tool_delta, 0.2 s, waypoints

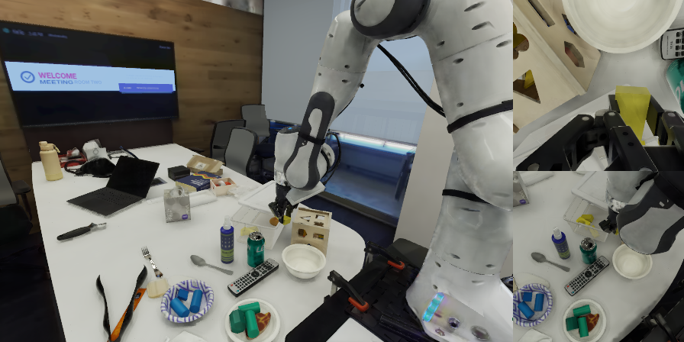R 113 459 805, 4 98 20, -83 14 -55, 31. Camera 637, 1 33 94, 100 -2 0

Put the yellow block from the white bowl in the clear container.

R475510503505502529470
